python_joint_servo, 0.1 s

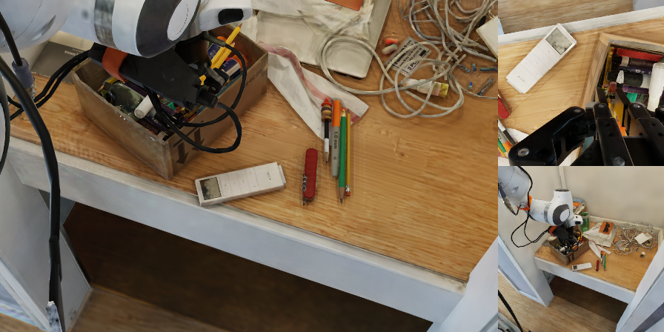R joints 11 17 -6 -123 3 138 9, 564 49 148, -2 1 -100, 8 100 1, 14. Camera 85 -266 930, 46 21 -86, 41 -91 0
arm.servo_j([0.185, 0.302, -0.104, -2.139, 0.045, 2.415, 0.149])
arm.gripper.move(0.014)

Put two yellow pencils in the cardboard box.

arm.servo_j([0.258, 0.290, -0.094, -2.179, 0.016, 2.461, 0.326])
arm.gripper.move(0.000)
